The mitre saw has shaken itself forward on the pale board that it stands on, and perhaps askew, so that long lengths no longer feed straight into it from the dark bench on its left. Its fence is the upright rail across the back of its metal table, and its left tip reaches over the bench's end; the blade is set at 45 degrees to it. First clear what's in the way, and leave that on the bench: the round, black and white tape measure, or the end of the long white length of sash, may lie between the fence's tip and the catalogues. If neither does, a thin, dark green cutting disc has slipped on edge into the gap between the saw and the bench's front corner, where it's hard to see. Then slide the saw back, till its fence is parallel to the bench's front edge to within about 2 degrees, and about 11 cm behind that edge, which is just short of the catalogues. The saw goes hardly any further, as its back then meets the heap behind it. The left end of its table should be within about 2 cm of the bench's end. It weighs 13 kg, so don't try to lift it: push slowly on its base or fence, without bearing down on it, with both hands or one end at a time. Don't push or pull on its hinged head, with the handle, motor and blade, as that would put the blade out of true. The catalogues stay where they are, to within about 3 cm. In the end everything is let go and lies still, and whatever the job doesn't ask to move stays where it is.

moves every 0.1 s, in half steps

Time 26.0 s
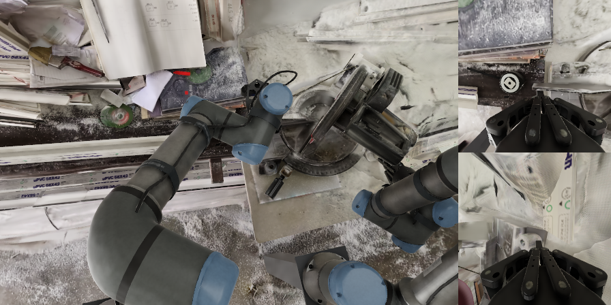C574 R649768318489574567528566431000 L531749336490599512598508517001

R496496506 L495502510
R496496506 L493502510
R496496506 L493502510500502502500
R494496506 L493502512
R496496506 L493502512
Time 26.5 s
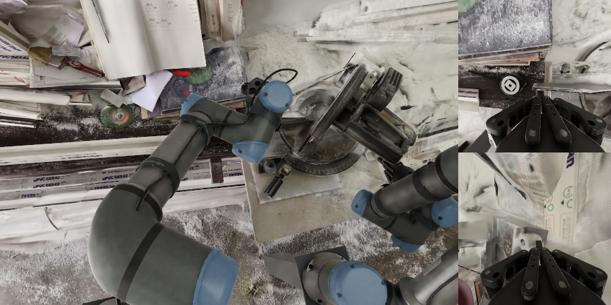C574 R649768319489574567529566431000 L531749337489599512598509516001

R496496506 L495502510
R496496506 L495502510
R496496506 L495502512
R496496506 L493502512
R496496506 L493502512502500500500
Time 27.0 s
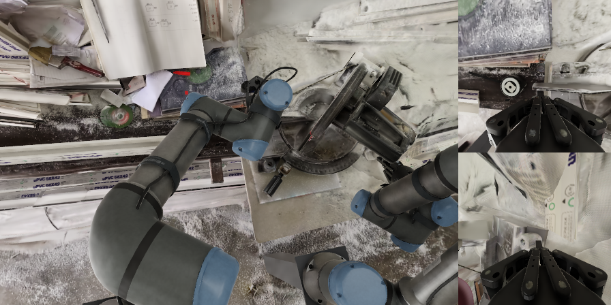C574 R648768319489574567528566431000 L530749338489599512598509516001

R496496506 L493502512
R496496504 L495502510
R498496504 L495502510
R496496504 L493502510500502500500
R498496504 L493502510
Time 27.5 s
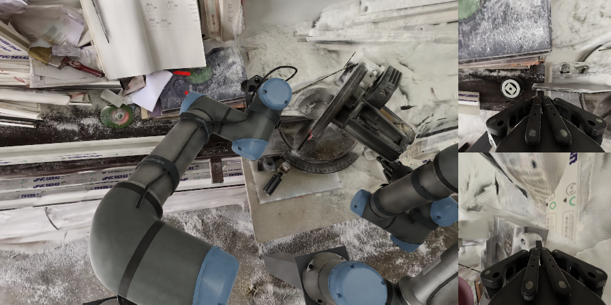C574 R648767319489574567529566431000 L530749339489599512599509514001

R498498504 L495502508
R498498504 L496502506
R498498504 L496502506
R498496504 L496502506
R498496504 L496502506
R498498504 L496502506
R498498504 L496502506
R500496504 L496502506
R498496504 L496502506
R498496504 L496502506
R500496504 L496502506
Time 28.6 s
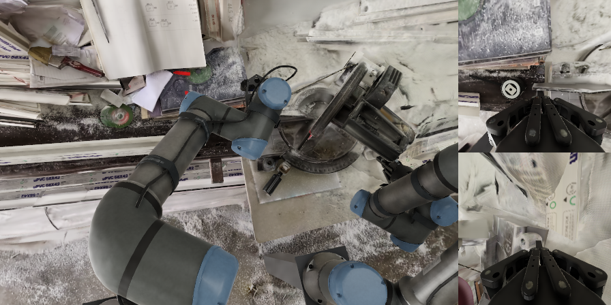C574 R648767319489574567529566431000 L530749339489599512599509514001

R500496504 L496502506
R500498504 L496502506
R498496504 L495502508
R498496506 L495502508
R496496506 L493500512
R495496508 L493500514
R493496508 L491500517
R493496510 L491500517500502500500
R500500500 L500500500500500500500
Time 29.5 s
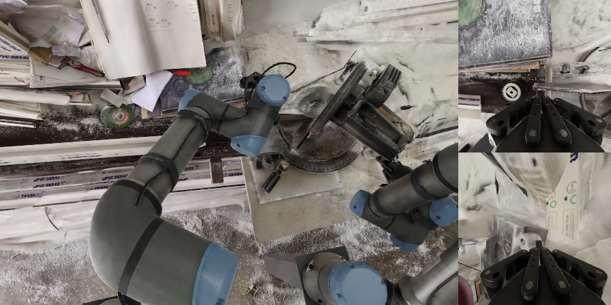C574 R647767319489574566528566431000 L529748341490599512599509513001

R500500500 L500500500
R511502491
R508500497
R506500496
hold
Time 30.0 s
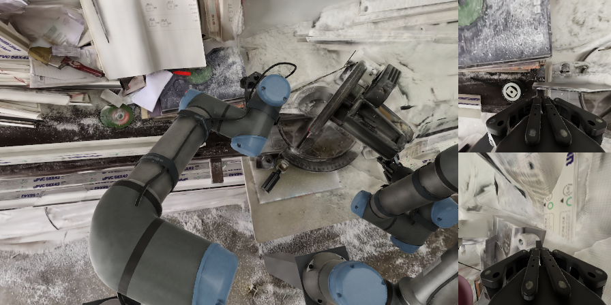C574 R648767318489574567529567431000 L529748341490599513599509514001

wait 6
R503494490 L499498492
R503488480 L497494484
R503488480 L497494482
R501484482500500500540 L493484487500500500540
R503480482500500500540 L489478489500500500540
R504474476500500500540 L483470487500500500540
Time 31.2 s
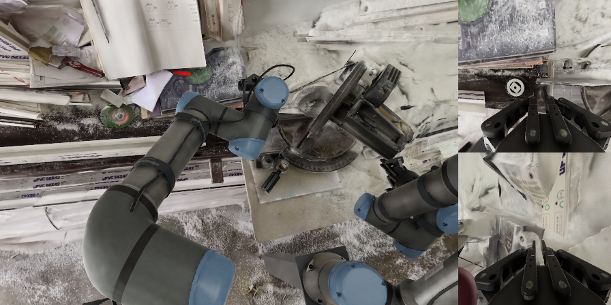C574 R649764314489573567529567431021 L528746338489599512599509514021

R506476478500500500540 L483470489500500498540
R504476478500500500540 L483470489500500498540
R504476478500500500540 L483472489500500500540
R504476476500500500534 L483472487502500500534
R506476478500500500520 L481472489502500500520
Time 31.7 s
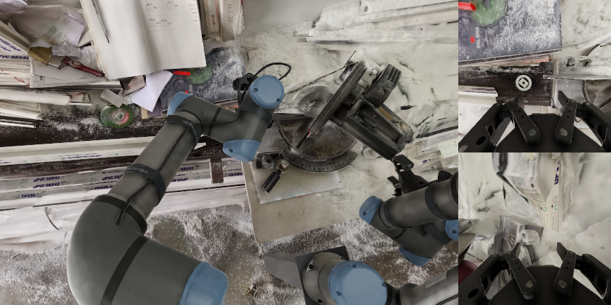C574 R650758310489573567529567432084 L524740335490599512599509514084

R503484484500500500507 L486480493500500500507
R501492492 L494488498
L500496498
hold
hold
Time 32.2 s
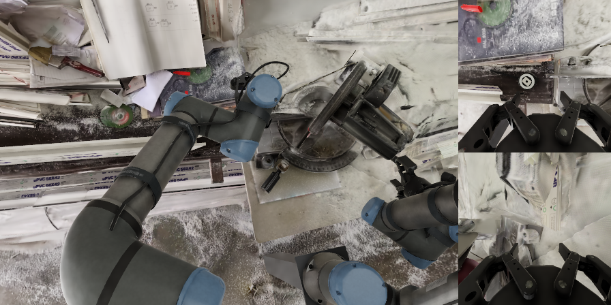C574 R650757308489573567529567432088 L522738335489599512599509514088

hold
hold
hold
hold
hold
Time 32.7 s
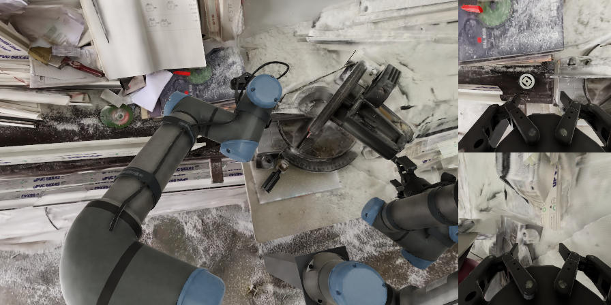C574 R650757308489573567529567432088 L522738335489599512599509514088

hold
hold
hold
hold
hold
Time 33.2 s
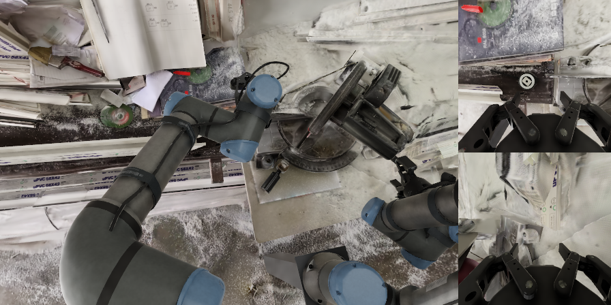C574 R650757308489573567529567432088 L522738335489599512599509514088

done
